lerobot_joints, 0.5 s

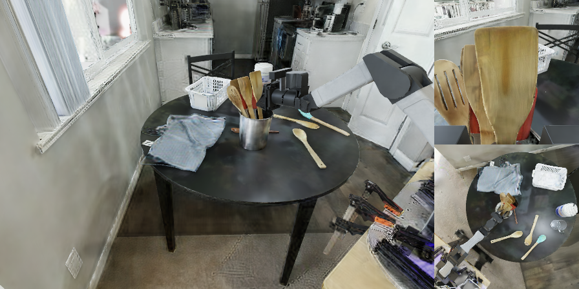R joints -4 145 99 33 -1 0, 678 -49 194, 98 -6 -21, -6 -100 0, 20. Camera 84 654 601, 65 -52 -56, -62 -79 1
{"j1.pos": -4.4, "j2.pos": 144.7, "j3.pos": 99.3, "j4.pos": 33.4, "j5.pos": -1.1, "j6.pos": 0.0, "grip.pos": 28}

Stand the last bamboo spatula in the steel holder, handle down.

{"j1.pos": -4.3, "j2.pos": 146.6, "j3.pos": 100.7, "j4.pos": 34.0, "j5.pos": -1.0, "j6.pos": -0.4, "grip.pos": 0}
